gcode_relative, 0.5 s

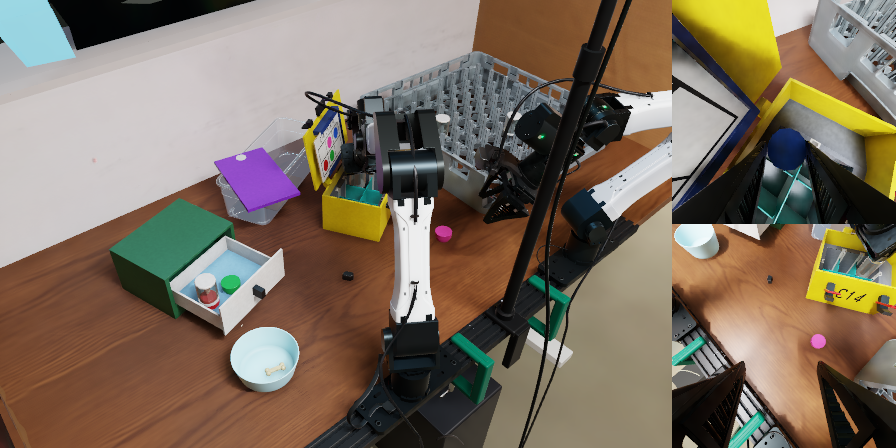R 127 -73 176, 43 46 -78, 73 -68 0, 69. L 466 -41 106, 63 -33 -71, -47 -88 -1, 37. Camera -356 698 881, 58 -48 -66, -63 -77 0

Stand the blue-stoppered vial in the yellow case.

T1 G91 G1 X0.0 Y0.0 Z0.0 A0.0 B0.0 C0.0 S69.9
T2 G91 G1 X0.3 Y-0.2 Z0.5 A-0.2 B-0.2 C0.0 S0.0
